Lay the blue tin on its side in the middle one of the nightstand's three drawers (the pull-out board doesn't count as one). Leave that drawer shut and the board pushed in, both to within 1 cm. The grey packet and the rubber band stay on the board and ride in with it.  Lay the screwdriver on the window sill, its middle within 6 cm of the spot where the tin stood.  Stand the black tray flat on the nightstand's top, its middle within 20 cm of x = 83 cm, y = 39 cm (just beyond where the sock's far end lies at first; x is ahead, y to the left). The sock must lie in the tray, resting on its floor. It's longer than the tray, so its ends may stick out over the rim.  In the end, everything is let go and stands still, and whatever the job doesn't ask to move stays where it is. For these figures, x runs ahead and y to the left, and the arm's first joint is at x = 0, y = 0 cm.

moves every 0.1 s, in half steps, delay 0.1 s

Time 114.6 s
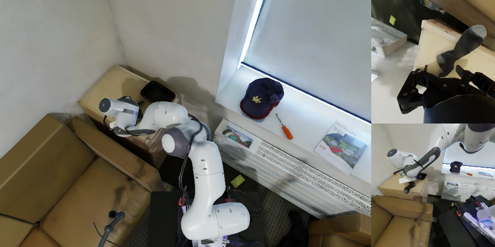C563 R417820425520593532403515518089e495712342

R477502513505516497500
R479502512505514497500
R481502511507514497500
R481500511507514497500
R485500511507514497500
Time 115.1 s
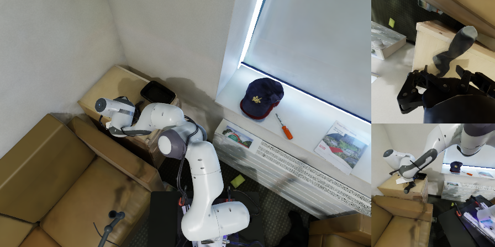C563 R412821425521593531403514521089e492715342

R492498511507514497500
R497498512506512495500
R502498513506512495500
R502498513506510495500
R502498513507510497500
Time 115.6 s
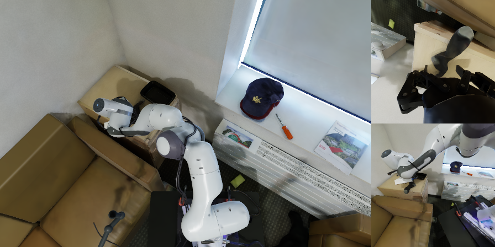C563 R411821425521593531404515522089e490717341

R500498509505508497500
R498498505504506498500
R500500504
hold
hold
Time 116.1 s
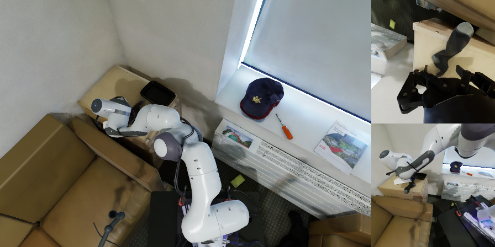C563 R410821426524591533405515527089e488718341

hold
hold
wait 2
R502528508
R503556516
R503566521
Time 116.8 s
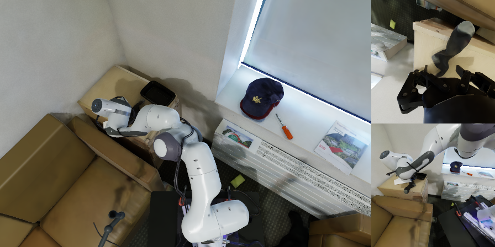C563 R412823427525591532405516528089e487720341

R502572528501496502500
R497564530503494501500
R496554533504492503500
R492536530505490502500
R494528529505490502500
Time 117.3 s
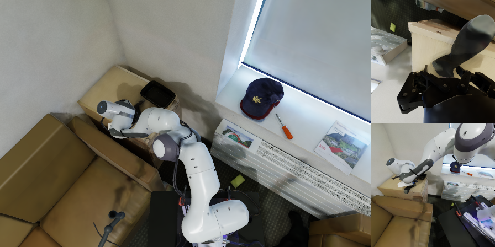C563 R414834428525592530406516530089e486727342

R493522528504490500500
R494520525504490500500
R494520525504490500500
R493520523506490499500
R493520523506490499500
